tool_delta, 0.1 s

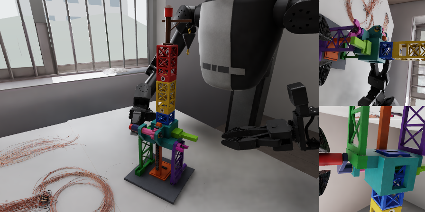R -86 315 580, 1 -22 -98, 14 -97 22, 28. L 200 301 480, -89 31 32, 34 0 94, 30. Camera 479, 0 38 93, 100 -1 0

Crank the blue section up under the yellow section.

R500497497500500500506 L500500500500500500501
